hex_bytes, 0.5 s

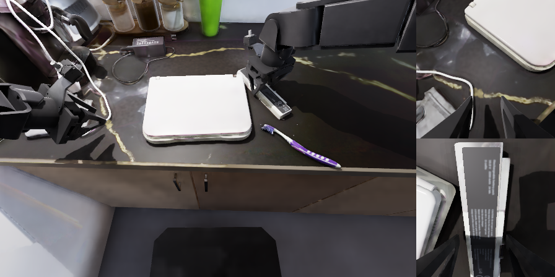R 154 385 397, -1 100 0, 86 1 50, 58. L -257 334 253, 35 78 52, 72 13 -68, 36. Base. Camera 407, -1 86 50, 100 1 0

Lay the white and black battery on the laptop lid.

81080383A7E17FA7F5697800800800800800800A30800800800
